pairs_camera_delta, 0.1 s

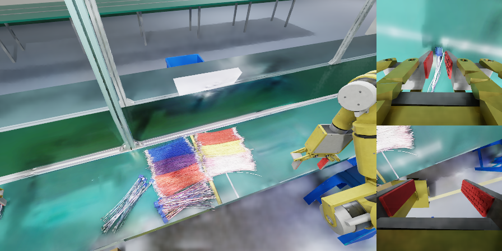R 432 152 656, 1 71 70, 100 0 -1, 83. L -774 318 729, 0 71 70, 88 -34 34, 23. Base. Camera 764, -1 -71 -71

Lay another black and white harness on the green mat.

R: position x=+0 y=+0 z=+0 rotation rx=+0.1 ry=+0.0 rz=+0.0 | L: position x=+9 y=-21 z=-19 rotation rx=-0.2 ry=-0.1 rz=-0.2 grip=+1 | base forward=+0 left=+0 turn_left=+0.0
